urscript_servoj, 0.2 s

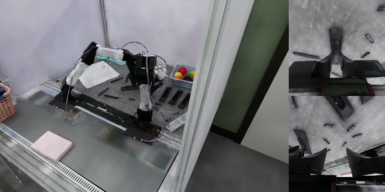R joints 19 86 62 -61 8 60, 241 -220 91, 13 -11 -99, -67 -74 -1, 69. L joints -48 133 113 -53 2 7, 331 -56 41, 18 -24 -95, -81 -58 0, 28. Camera -712 -644 902, 70 33 -64, 43 -90 0
servoj([0.3308, 1.4999, 1.0853, -1.0628, 0.1393, 1.0504]) # right
rq_move(56) # right
servoj([-0.8370, 2.3286, 1.9758, -0.9206, 0.0265, 0.1155]) # left
rq_move(176) # left

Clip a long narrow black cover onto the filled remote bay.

rq_move(54) # right
servoj([-0.8360, 2.3187, 1.9607, -0.9075, 0.0293, 0.1157]) # left
rq_move(175) # left
